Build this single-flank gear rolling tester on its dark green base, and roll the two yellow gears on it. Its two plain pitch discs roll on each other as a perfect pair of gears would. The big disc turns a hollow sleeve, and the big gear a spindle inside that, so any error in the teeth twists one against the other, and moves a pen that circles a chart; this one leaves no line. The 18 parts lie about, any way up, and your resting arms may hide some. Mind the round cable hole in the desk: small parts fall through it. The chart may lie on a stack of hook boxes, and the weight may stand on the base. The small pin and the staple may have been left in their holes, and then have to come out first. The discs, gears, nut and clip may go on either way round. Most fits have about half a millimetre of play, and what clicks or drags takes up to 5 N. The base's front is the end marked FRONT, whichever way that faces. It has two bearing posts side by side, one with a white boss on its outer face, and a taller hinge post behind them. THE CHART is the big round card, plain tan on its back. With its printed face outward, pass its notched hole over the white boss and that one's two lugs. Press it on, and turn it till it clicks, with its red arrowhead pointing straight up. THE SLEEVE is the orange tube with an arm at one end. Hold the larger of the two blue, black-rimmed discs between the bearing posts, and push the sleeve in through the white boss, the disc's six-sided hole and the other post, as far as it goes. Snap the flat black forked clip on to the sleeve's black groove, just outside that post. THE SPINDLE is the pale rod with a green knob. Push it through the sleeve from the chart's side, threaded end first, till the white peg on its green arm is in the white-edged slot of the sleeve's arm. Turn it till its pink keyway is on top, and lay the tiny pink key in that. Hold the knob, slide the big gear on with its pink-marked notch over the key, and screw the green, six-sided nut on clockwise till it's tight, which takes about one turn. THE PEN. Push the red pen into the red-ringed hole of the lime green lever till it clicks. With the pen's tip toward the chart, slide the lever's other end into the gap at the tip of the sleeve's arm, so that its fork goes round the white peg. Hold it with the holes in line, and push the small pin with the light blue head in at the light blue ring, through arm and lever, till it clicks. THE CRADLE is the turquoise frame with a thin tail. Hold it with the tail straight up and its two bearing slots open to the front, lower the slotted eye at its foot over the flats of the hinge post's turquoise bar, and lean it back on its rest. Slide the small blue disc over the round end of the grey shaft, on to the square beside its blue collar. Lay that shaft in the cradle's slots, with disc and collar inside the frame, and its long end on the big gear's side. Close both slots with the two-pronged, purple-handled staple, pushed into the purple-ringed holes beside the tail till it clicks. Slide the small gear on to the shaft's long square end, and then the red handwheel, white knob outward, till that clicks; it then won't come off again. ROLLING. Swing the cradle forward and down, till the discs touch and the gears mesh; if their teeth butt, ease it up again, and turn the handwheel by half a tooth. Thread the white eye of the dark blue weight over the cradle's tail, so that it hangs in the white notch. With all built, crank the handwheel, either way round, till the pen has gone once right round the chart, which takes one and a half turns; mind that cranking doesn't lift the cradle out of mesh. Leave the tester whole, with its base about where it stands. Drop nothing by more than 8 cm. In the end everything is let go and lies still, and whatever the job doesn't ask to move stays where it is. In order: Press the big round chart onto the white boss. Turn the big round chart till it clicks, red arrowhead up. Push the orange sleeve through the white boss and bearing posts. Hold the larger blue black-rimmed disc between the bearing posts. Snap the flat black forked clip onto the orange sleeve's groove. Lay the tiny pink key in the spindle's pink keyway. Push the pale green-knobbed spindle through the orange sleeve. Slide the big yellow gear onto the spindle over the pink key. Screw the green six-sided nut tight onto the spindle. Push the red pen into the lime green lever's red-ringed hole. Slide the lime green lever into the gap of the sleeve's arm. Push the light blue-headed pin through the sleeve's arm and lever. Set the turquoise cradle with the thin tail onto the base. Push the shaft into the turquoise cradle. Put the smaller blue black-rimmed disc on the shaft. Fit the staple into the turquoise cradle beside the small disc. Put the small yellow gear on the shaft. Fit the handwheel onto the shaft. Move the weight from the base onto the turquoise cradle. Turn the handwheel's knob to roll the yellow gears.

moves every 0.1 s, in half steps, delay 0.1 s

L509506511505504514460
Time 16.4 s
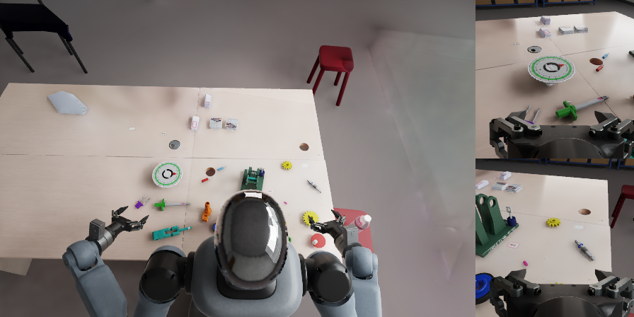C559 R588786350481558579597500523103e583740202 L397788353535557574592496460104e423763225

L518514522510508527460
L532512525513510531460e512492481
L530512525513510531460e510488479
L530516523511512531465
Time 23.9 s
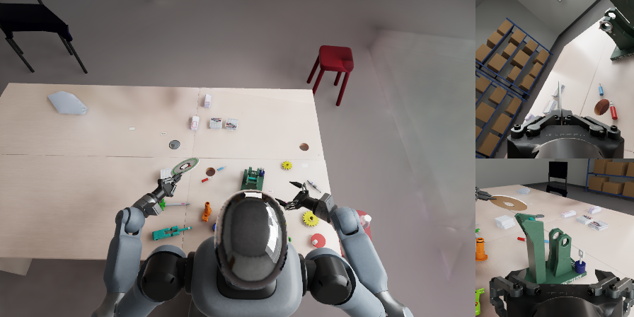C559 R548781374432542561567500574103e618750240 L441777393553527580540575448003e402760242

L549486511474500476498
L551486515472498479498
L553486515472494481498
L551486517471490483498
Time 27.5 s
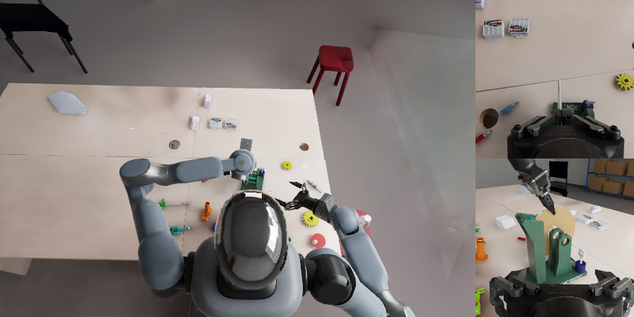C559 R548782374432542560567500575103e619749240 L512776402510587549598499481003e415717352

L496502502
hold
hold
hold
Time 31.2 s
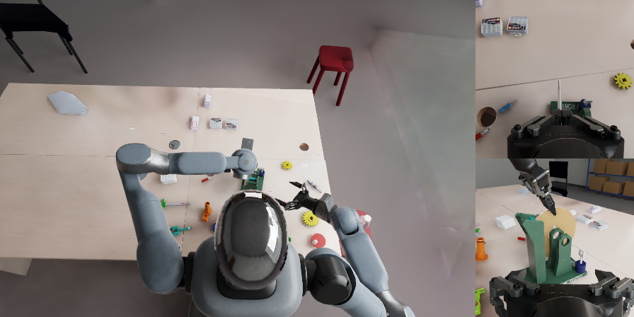C559 R548782374432542560567500575103e619749240 L513776402510587548598499481003e417696355

hold
hold
L498502498
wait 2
L500500500e506476501
Le506470501
L500498500
L502498498
L502496498
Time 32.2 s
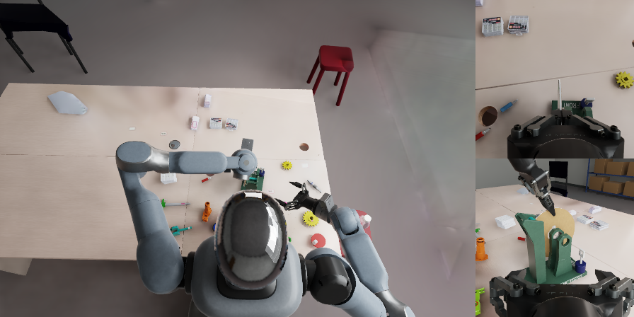C559 R548782374432542560567500575103e619749240 L513776402509588547598500481003e418693356

L502498498
L504500498
L504500502e508476501
L504498504e508474501
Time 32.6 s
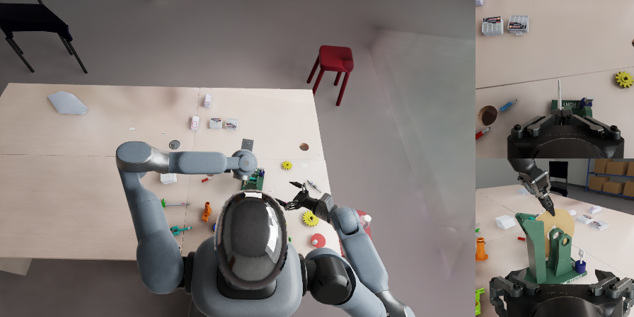C559 R548782374432542560567500575103e619749240 L513776401509588547598499481003e418693356

L506494505
L506496503
L508496501
L510496501
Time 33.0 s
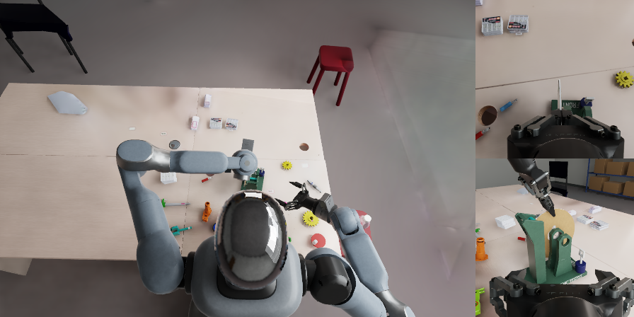C559 R548782374432542560567500575103e619749240 L513776401509588547598500481003e418691356

L510496499
L512496499
L512494499
L510494499
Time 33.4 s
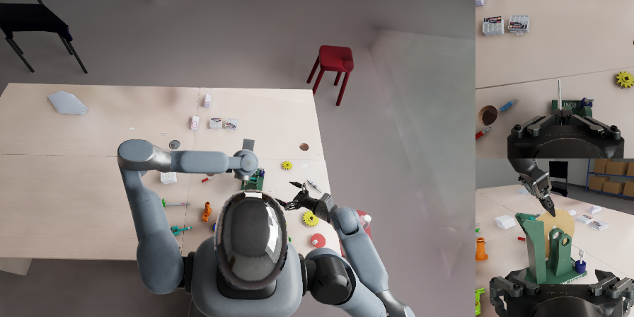C559 R548782374432542560567500575103e619749240 L513777401508588547598500482003e419691356

L510496499
L510496499
L510494499
L510496499
L508496499
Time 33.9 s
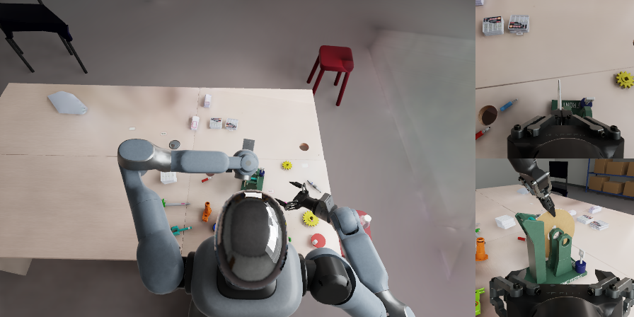C559 R548782374432542560567500575103e619749240 L513776401509588547598500482003e419690356

L506498501
L506498501
L506498501
L504498500
L504498500
L504498500
L504498500
L504498500
L504498500
L504498500
L502498500502502498498
L498498502
L496496502502500496498
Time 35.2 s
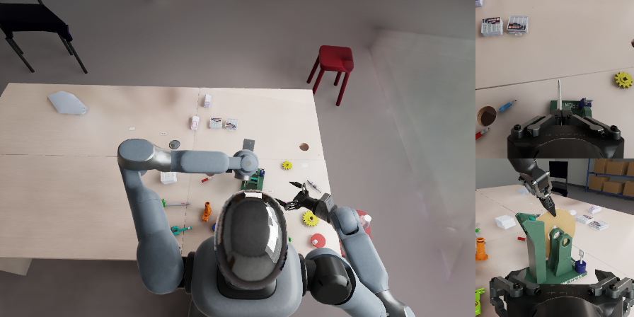C559 R548782374432542560567500575103e619749240 L514776401509587548598500481003e419690356

L494496503
hold
hold
hold
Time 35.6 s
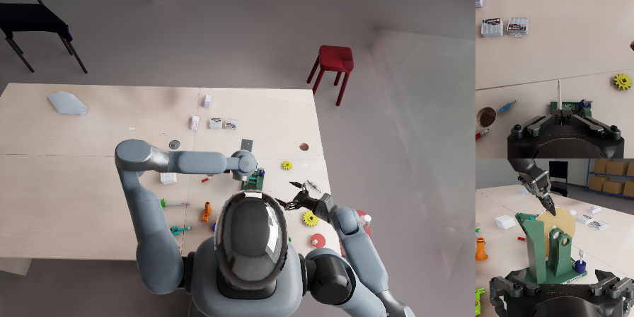C559 R548782374432542560567500575103e619749240 L513776402511587549598498481003e418690355

hold
L502498500
L504498502
L502498500
L502496500
L502496498
L502498498
L500500498
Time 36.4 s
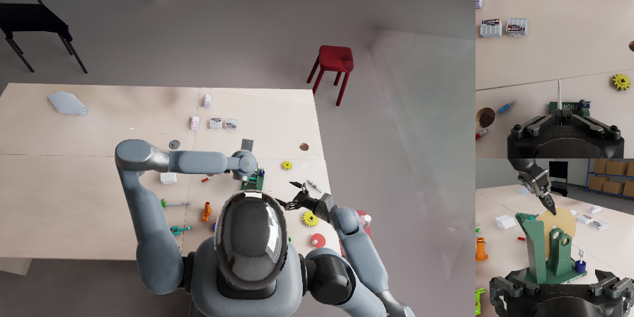C559 R548782374432542560567500575103e619749240 L514775402511587549598498481003e418690355

L500502498
L500504500
hold
L498502502e504490500
